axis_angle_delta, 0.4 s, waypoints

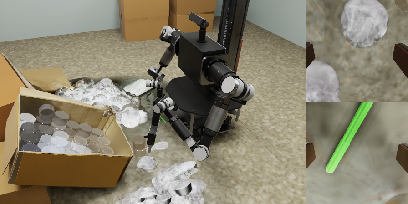R 205 -197 37, 0 -1 -100, 79 61 -1, 74. L 471 320 229, 12 -7 -99, -51 -86 0, 74. Camera 881 1466 1391, -29 -77 -56, -94 35 0

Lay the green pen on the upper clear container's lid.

right position: -0.7 -0.6 -0.2; rotation: 0.07 0.00 -1.00 0.5
left position: 0.0 0.0 0.0; rotation: 0.17 -0.70 -0.70 0.1
